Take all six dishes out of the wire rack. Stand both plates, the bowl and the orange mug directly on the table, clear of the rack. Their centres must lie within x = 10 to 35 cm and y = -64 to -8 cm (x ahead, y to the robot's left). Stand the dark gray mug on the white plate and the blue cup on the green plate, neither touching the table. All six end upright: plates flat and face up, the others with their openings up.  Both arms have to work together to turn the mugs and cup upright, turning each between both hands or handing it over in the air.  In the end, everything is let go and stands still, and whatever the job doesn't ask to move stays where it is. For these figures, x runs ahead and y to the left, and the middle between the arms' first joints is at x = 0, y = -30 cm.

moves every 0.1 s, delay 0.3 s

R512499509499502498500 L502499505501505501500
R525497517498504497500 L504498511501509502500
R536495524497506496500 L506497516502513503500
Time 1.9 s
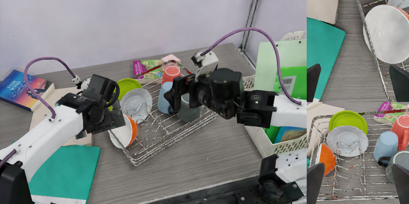C546 R520652413444522580583509555092 L464685399487574566595490531093

R530491518498504497500 L506496517503512503500
R527487516499502497500 L507493521504513503500
R526485516499501497500 L509489523506514503500
R531483521499503497500 L509488527506516503500
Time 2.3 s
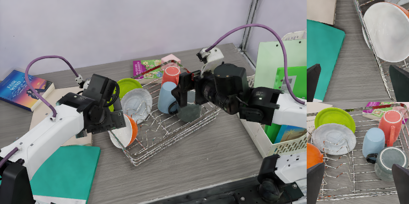C546 R530654420453527584588507547092 L464686400490575565597493523093

R526482517 L509486525507513502500
R524481515500501498500 L509484526507514501500
R525483516499500497500 L510483526508515501500
R530482520499501497500 L510483529508517502500
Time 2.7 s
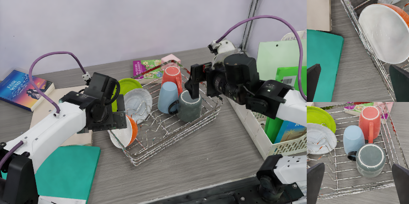C546 R540653427460532586591504540092 L466687404495575566599496511093

R524483517500501497500 L509484526507514501500
R521485516500500497500 L510484526507514502460
R522486517499500496500 L510484526508515502460
R528484522499501496500 L511483528508516502460
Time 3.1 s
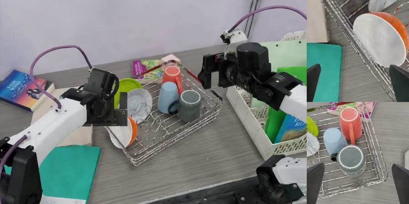C546 R549651432466535587594503535092 L467687407501574567600498500093

R524485520500501497500 L509484525508514501481
R509486509501497498500 L511483530508517502486
R497488501502495499500 L512482533509521503495
R494484498504495500500 L515481538509525504500
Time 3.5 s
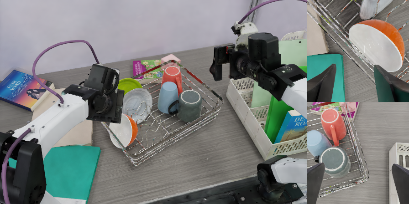C546 R559650439473539588596500530092 L469686411508574567599501488046

R495482500505497501500 L516481540509527504500
R496482500505497502500 L516481537509527504500
R496482501505498502500 L515482534509525503500
R496483500504498502500 L513483528509522502500
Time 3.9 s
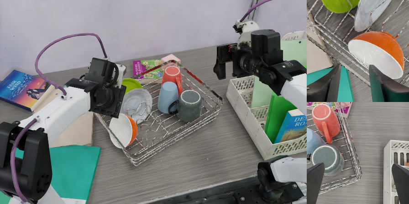C546 R561652440473543586595499530092 L471686417516573566596505471037

R498487501503499501500 L510484522508516501500
R498492500 L509485519507514501500
R499498500 L508485519507512500500
L508486519506511500500
